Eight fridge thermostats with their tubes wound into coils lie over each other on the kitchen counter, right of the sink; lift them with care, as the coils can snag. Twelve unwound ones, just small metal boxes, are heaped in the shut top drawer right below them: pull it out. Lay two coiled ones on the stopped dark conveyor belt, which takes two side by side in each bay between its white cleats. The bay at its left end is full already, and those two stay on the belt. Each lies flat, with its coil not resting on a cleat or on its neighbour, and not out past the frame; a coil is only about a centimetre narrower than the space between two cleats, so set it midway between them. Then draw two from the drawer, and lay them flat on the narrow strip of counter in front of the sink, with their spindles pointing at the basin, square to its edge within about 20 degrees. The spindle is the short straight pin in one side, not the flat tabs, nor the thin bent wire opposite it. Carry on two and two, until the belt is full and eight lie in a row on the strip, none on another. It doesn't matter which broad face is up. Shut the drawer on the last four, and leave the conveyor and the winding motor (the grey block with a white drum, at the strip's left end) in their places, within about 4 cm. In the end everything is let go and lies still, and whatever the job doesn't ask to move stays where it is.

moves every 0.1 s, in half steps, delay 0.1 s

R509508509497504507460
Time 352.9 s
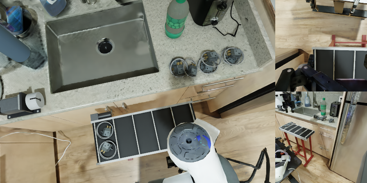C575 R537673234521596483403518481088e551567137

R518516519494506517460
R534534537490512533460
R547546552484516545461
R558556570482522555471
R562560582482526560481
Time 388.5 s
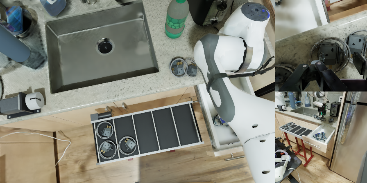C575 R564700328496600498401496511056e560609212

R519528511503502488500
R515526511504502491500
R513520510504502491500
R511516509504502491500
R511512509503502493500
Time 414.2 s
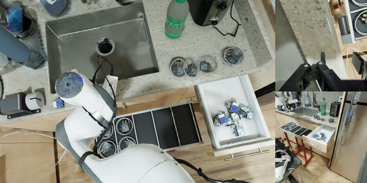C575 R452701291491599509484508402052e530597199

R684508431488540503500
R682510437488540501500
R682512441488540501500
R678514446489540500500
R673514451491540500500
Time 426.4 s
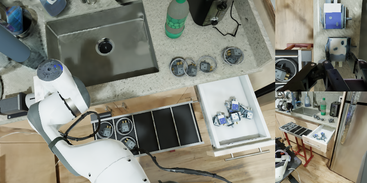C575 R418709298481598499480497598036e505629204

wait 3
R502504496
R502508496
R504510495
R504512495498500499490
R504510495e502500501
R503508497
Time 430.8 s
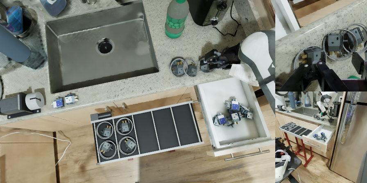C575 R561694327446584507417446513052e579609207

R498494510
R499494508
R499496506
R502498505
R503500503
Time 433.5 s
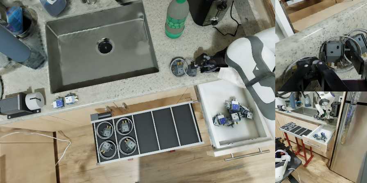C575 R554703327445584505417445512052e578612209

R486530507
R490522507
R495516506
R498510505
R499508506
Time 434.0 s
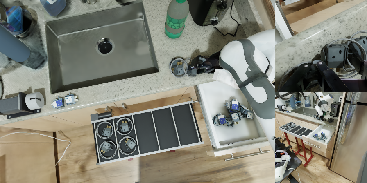C575 R551707327445584505417445513052e577613210

R499508506
R499508506
R500508504
R501506503
R503504499
R505502498
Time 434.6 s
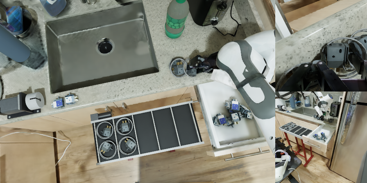C575 R550708328446584507417446512052e576613210

R505502498
R503500497
R503500497
R503500497500500500460
R503500497500500500460
R500498496499500502460
R495498496499500502462
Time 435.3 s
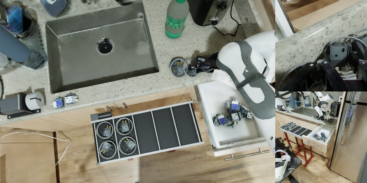C575 R551708328447585507416447512036e576613210

R495484496497500501465
R495470496497500501465
R494452493497500501465
R493436490
R491408476
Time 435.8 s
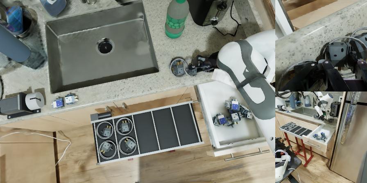C575 R552706329448585508416447512036e576611209

R489388462
R474392427495496498490
R459404396497494492490
R438426360498492486490
R422444336500490480490
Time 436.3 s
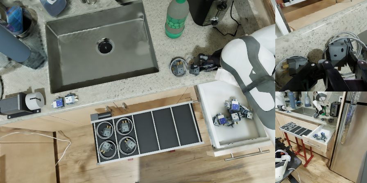C575 R549691320452588507413452508036e572598200

R414468321502488477490
R412488316503486473490
R413520323502486470490
R414546334503484469490
R417572353503484469490
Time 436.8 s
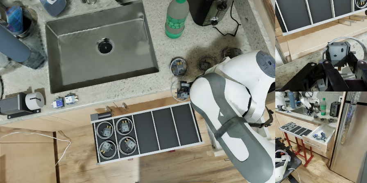C575 R533692292465594505406465499036e562580183

R418588369503486469490
R417596382502486470490
R415598392502486470490
R414596398501486472490
R412596404501486472490
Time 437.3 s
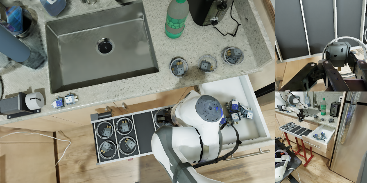C575 R519712268484599503402485488036e553576178

R414594413503488475490
R417594421502490477490
R433590444501492483490
R446588463499496488490
R466578489499498493490
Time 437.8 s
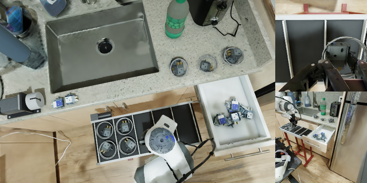C575 R507728252498600503402499480036e547578182

R478572505
R484560517
R481550522
R479532523
R477518522
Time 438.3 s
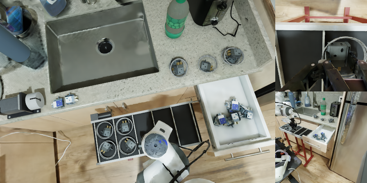C575 R507741249500600502402501479036e543584190

R476506520
R478502521
R480502515
R488502508
R496502500
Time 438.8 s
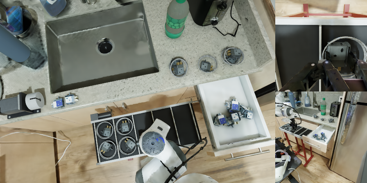C575 R504741252500600503402501480035e542586192

hold
R502500495
R502498496
R502498496
hold
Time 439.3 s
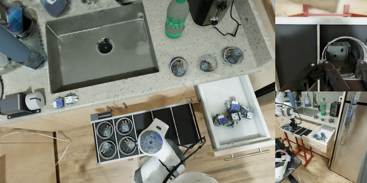C575 R503742252501600503402501480035e542586192

R503498499
R503498499
R503498499
hold
hold
hold
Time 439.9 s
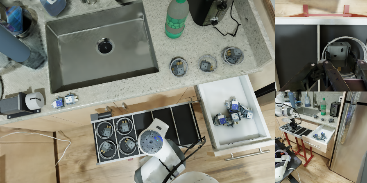C575 R504742252501600502402501480035e542586192

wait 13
R501502498
R502506495
R504512491497500501490
R503516488
R502516490
R499518493497500501490
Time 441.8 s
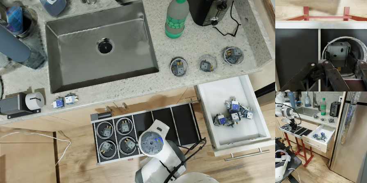C575 R505743249501600501402501480036e542586192

R497516497
R496514500
R497512503499500502516
R496512505499500502516
R496512505499500502516
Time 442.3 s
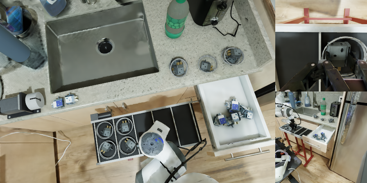C575 R505743249501600500402501480042e542586192

R496512505499500502510
R496490505
R495466506
R503426519501500503500
R515390531503500503500
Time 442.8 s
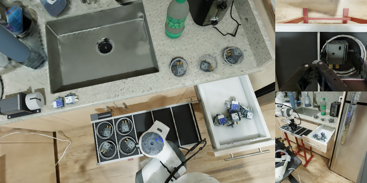C575 R504742249500600500402500480051e543586192

R540368562509502504500
R558360585515502507500
R571364600517502510500
R573370605517502512500
R573376607517502512500
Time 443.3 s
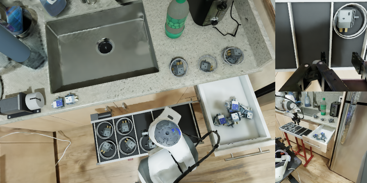C575 R512721265495599510402497482051e550578182

R567378609517500512500
R562380611516500514500
R559382612518500514500
R555392621517500516500
R554404629517500516500
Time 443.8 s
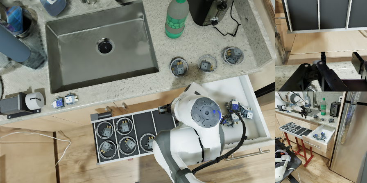C575 R528697290488596525402492483051e556576178

R547430639517500516500
R540454650518498519500
R527486641514498517500
R520506632512498516500
R507516606509498515500
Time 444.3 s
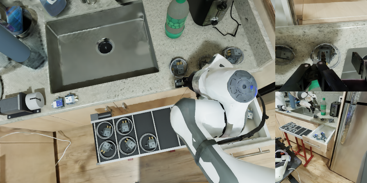C575 R539687313482592535402488483051e561580183

R499514585508498512500
R493508556507498510500
R488502536505498509500
R486496522504498506500
R486494516502498505500
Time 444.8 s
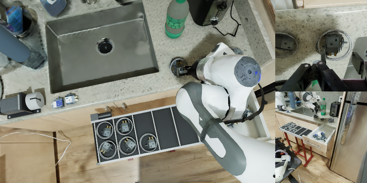C575 R540690322479590537403485482051e564585191

R488494512
R489496510
R492500507
R493502506
R497502503
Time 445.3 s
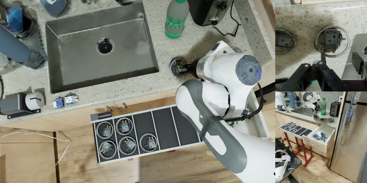C575 R539689323477590538403483481051e564586192

hold
hold
hold
hold
hold
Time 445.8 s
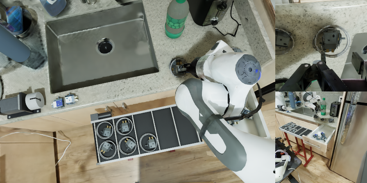C575 R538689324476589538403483481051e564586192

hold
hold
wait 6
R501500498500500500506
R501502498499498502506
R503512499497494507505
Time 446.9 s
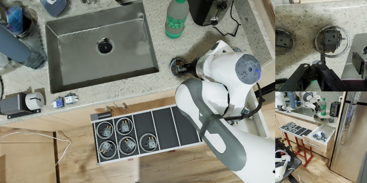C575 R539689323476590538403482481058e565587193

R505520502495490511500
R507534508496488514500
R504546515496486518500
R496554523497488516500
R488558527499492513500
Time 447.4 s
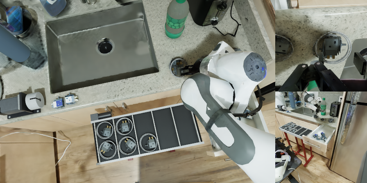C575 R540694322469589532406476476058e567589195

R482554529500494509500
R476548529501496507500
R479538528
R483530528
R489520526
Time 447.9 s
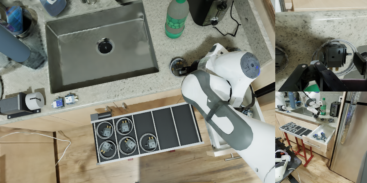C575 R537703325465589529408472474058e570595200

R495514522
R498508519
R502506516
R502504516
R500504515
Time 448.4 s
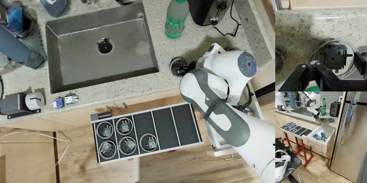C575 R536704326464588530408471474058e570597202

R501504513
R500506509
R500504504
hold
hold
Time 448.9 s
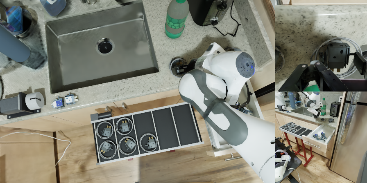C575 R536705328464588531408472473058e570598202

R503496499
R503498499
hold
hold
hold
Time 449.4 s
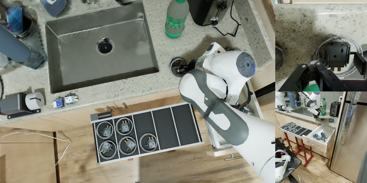C575 R536705328464588532408472473058e571598202

R499500497
R499500497
hold
hold
hold
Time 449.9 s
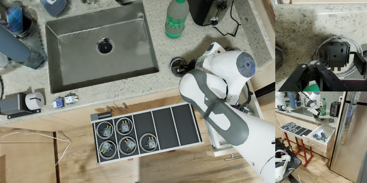C575 R536705328464588532408472473058e571598202

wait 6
R500500496500500500460
R500500496500500500460
R500500496500500500460
R500500496500500500460
R499500497500500500465
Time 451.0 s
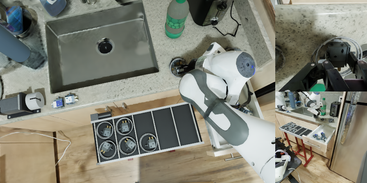C575 R536705328464588532408472473036e571598202

R499500497500500500465
R499484497500500500465
R499470497
R501452492
R503436488
